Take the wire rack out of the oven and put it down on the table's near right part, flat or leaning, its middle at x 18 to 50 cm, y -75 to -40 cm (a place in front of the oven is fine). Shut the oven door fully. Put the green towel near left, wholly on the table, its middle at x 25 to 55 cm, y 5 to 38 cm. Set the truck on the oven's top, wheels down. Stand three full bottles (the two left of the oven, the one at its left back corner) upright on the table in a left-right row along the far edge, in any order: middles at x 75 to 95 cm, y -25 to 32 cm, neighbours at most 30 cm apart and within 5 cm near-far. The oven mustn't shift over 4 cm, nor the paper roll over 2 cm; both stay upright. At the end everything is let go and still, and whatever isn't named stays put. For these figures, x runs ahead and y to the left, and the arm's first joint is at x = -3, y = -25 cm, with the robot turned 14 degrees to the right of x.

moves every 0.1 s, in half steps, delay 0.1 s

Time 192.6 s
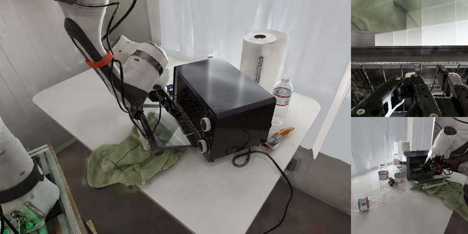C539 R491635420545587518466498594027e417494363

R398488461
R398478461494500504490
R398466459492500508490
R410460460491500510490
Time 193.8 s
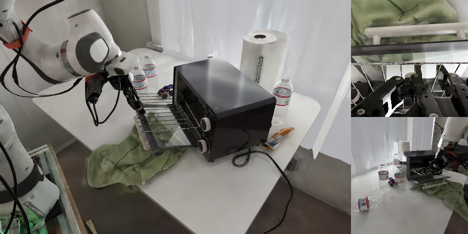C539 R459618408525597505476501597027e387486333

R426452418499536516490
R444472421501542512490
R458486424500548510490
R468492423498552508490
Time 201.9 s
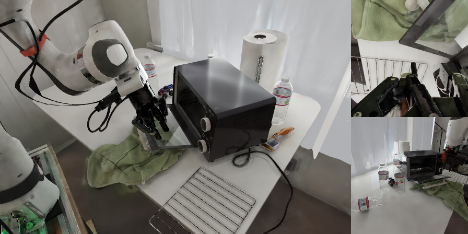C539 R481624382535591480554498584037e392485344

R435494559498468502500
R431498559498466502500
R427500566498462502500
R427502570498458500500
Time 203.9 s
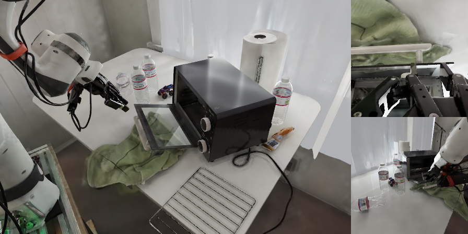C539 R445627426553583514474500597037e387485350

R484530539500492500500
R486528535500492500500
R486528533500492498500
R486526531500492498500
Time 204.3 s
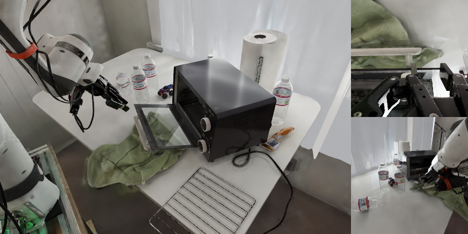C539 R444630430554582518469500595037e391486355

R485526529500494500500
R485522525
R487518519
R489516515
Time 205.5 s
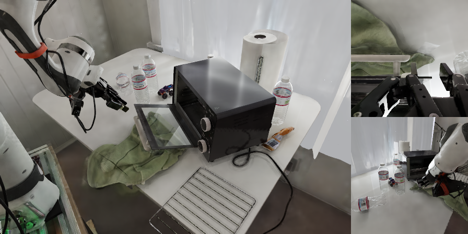C539 R442633434554582519466500594037e395487359

R502498496
R502496496
R502496496
R502496496
R502498496
R502498496
R502498496
R500498498
hold
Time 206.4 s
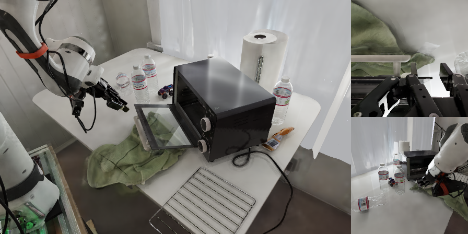C539 R442633434554582519466500594037e395487360

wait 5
R508506502500500500463
R516516505500500500463
R524526507500500500465
R531536512500498500475
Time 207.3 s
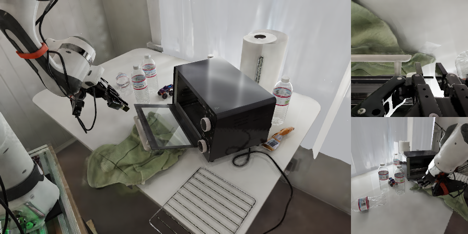C539 R443633433554582519467500594015e396487360

R533546516500498500485
R535552520500500502495
R537534522
R539514524498500506500
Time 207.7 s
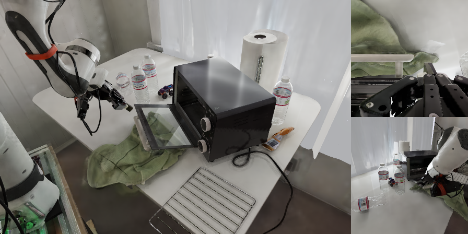C539 R447636434555581519467500594000e399488362

R543486524498498508500
R541464520497496510500
R549442522495496512500
R557422523497496512500
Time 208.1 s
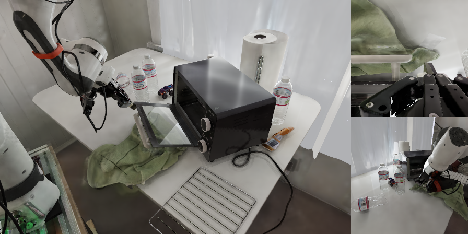C539 R452634437551584517468500595000e401488362

R567412525497494512500
R573410524497494510500
R577418524497494510500
R579428526497494510500
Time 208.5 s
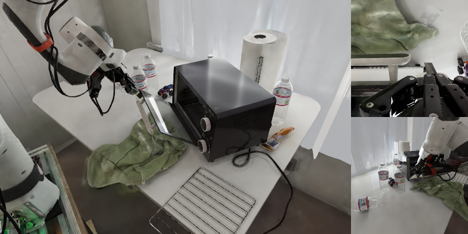C539 R459623440547587515469500595000e398487358

R583442528497492512500
R586454530497492512500
R567472523496492508500
R549460518494494506500
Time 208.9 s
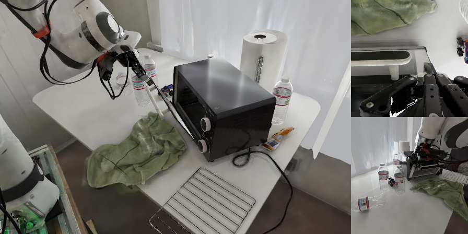C539 R470613444541590515469498595000e396486355

R533448510492496506500
R518438505492496504500
R504430502494496502500
R496450498494496500500
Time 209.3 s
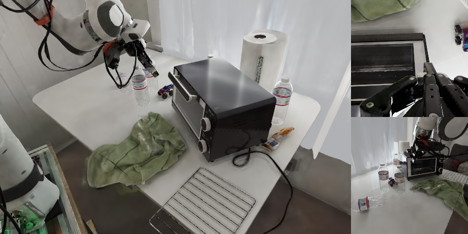C539 R475605446539591515468497595000e395486354

R496472494494496500500
R498492492494496500500
R500506492494496500500
R502510492494496502500
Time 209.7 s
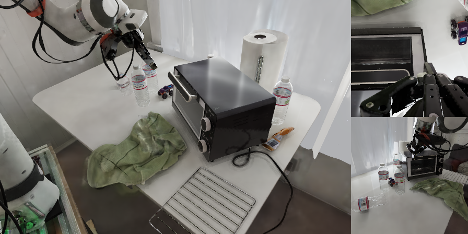C539 R475599446539591516468498595000e391485351

R502510492494496502500
R502506494
R502506498
R502504500
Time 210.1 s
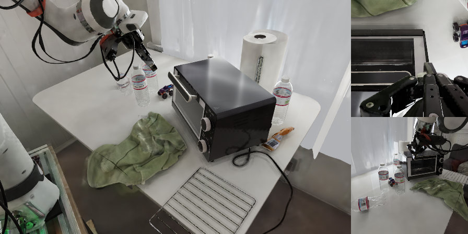C539 R474600445538591514466499594000e391485351

R502502502
R502502504
R502502504
R502502504
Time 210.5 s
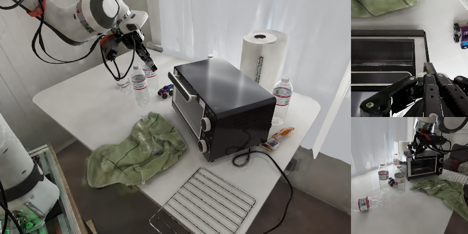C539 R474600445538591514466500594000e392485351

R502502504
R502500504
R502500504
R502498504
R502498504
hold
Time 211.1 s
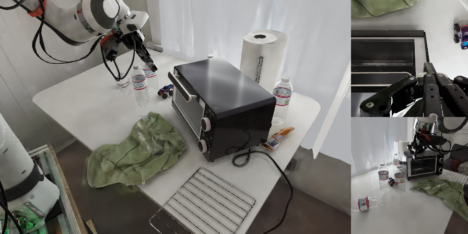C539 R475600445538591514466500594000e392485352

hold
hold
hold
hold
R483502511500502500540
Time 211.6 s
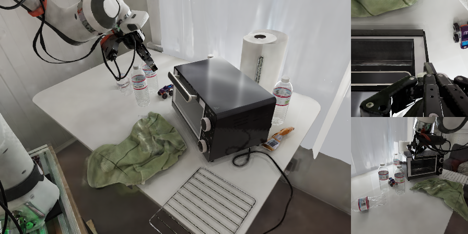C539 R475600445538591514466500594000e392485352

R467502522500502500540
R444504535500502500540
R426504546500504500540
R432502543500504498540
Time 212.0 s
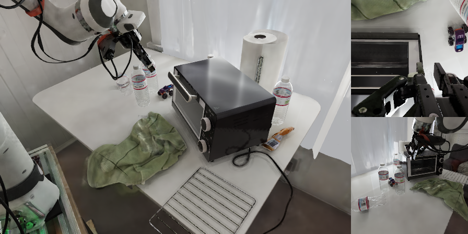C539 R470600448537592514465500594025e392485352

R430502546500504498540
R432502545500506496540
R438502543500506496539
R442502541500506496529
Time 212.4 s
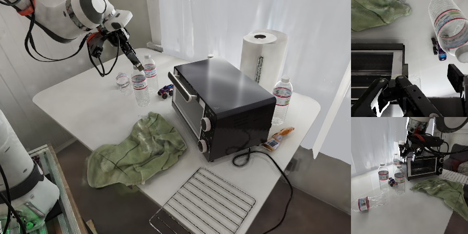C539 R458601456536592514465499594062e390486353

R454502534500504496520
R463502528500504496511
R471502523500504496500
R477502519500504494500
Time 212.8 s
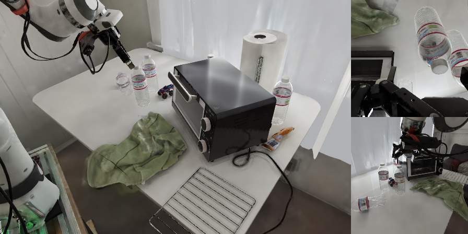C539 R450601461536592514465499594087e390486355

R487502513500504494500
R489502511500504494500
R491500510500504496500
R489500511500504496500
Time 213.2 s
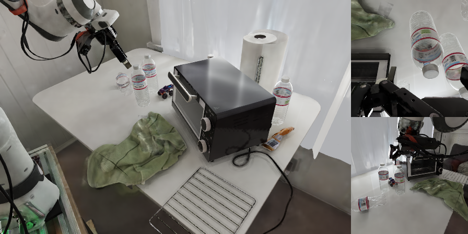C539 R446602463536592514465500594087e390486356

R489500513500504496500
R487500513500504496500
R490500508502504496500
R494500506502504496500
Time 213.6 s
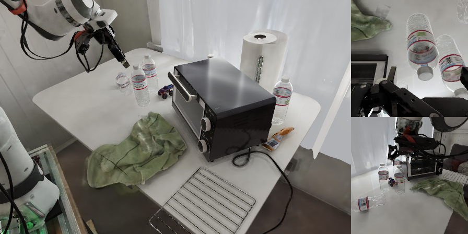C539 R444602465536592514465500594087e390486357

R498500502502504494500
R500500502500504494500
R502500502500504494500
R502500500500504496500
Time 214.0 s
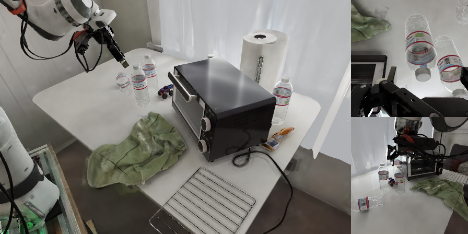C539 R444602465536592514466500594087e390486357

hold
hold
R504498500
R504500500
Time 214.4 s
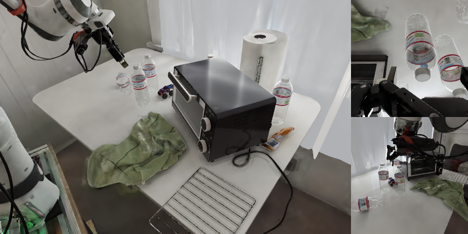C539 R443602465538592513467500594087e390486357

R504500500
hold
hold
hold
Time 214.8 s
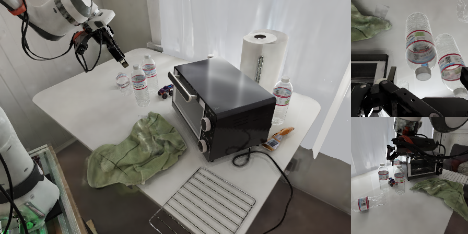C539 R444602465538592513467500595087e390486357

hold
hold
R510516502
R518532503
R528552507
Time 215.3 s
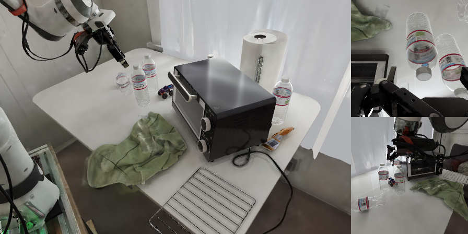C539 R445603465539591512467501595087e391486359

R533566514
R523552517
R521550519506500504500
R517544519506500502500
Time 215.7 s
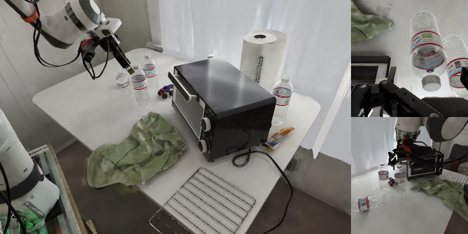C539 R449610465539591511468503595087e396488363

R517542517
R515538513
R511528511
R509524512504498504500
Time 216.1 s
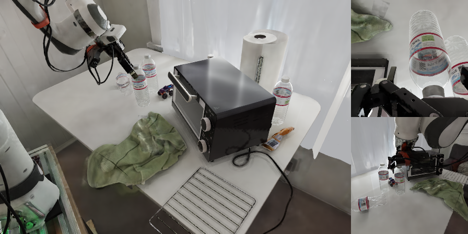C539 R451616466540591511468502595087e400489367

R507520512504498502500
R507520512506498502500
R506520510506498502500
R506522510506498504500
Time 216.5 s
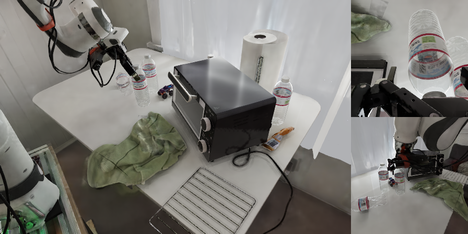C539 R453618467539591511468502595087e402491369

R504520508
R502514508
R500508508
R500504506
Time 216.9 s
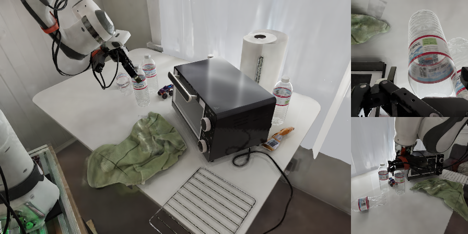C539 R453621467539591511468502595087e404491370

R498502506
R498502504
R498504500
R496504498
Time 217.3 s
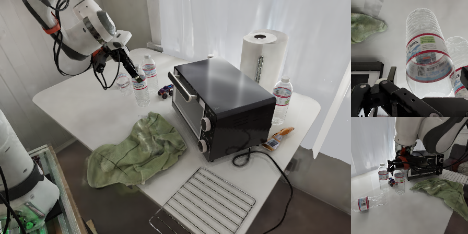C539 R454621468538591513467500594087e404492370

R494502498
R494500498
R494500496
R496498496
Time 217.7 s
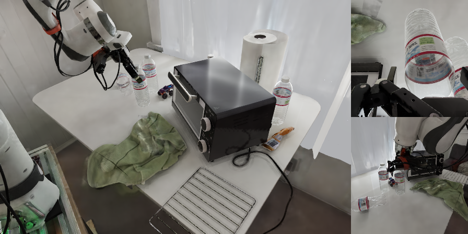C539 R454621468538592514467499594087e405492371

R500498496
R500498496
R502496496
R500496498
R500496498
R500496498
R500496498
R500496498
R500496498
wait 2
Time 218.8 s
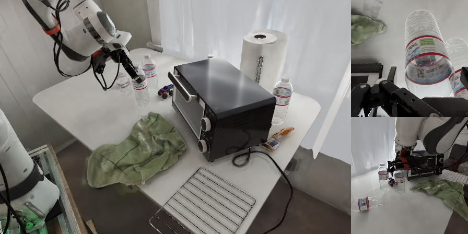C539 R453621468538592514467499594087e404492371

hold
hold
hold
hold
R500500500498500500460
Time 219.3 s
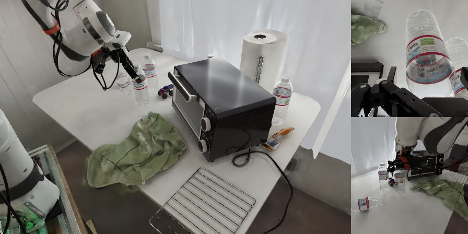C539 R453621468538591514467499594087e404492370

R500500500498500500460
R500500500498500500460
R500500500498500500460
R500502500498500500460
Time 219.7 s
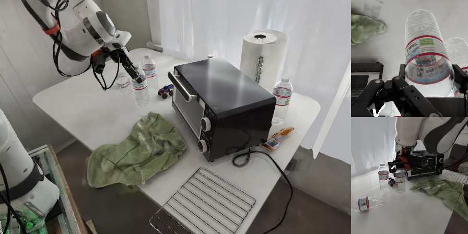C539 R453621468538591514467499594064e404492370

R500502500498500500460
R500502500498500500460
R500502500498500500460
hold
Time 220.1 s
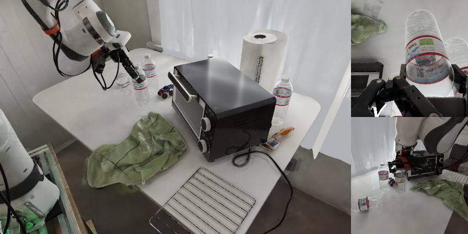C539 R453621468538591514467499594063e404492370

hold
hold
hold
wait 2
R502476502
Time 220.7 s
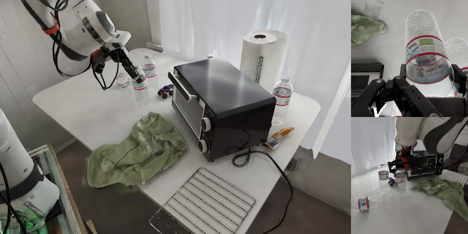C539 R453621468538591513467500594063e404492370

R502452502
R508408502
R516366505
R549372512506500494490
